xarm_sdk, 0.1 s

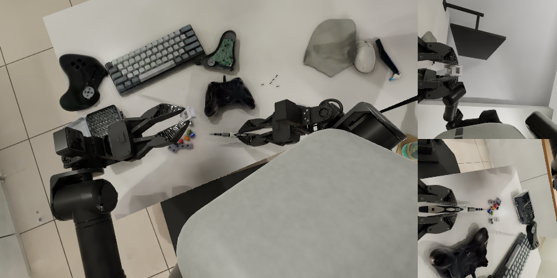R 268 -90 45, 20 70 -69, 94 -34 -6, 14. L 309 55 285, 1 -94 33, -99 3 11, 23. Camera 165 45 833, 15 -5 -99, -31 -95 0
right.set_servo_cartesian([268.1, -89.6, 44.7, -175.0, -46.4, 66.7])
right.set_gripper_position(133)
left.set_servo_cartesian([308.8, 54.7, 284.7, 18.6, -69.3, 71.0])
left.set_gripper_position(215)

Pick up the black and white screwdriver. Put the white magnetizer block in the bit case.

right.set_servo_cartesian([262.0, -107.8, 36.4, -180.0, -41.1, 67.8])
right.set_gripper_position(0)
left.set_servo_cartesian([308.8, 54.7, 284.8, 18.9, -69.3, 70.8])
left.set_gripper_position(0)
